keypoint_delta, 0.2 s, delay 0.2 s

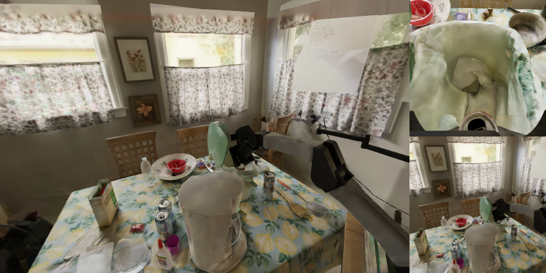R 158 466 727, -27 73 63, 91 -2 41, 52. Camera 662, -2 36 93, 100 7 0

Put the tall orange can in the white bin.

R503506503510502502492504493
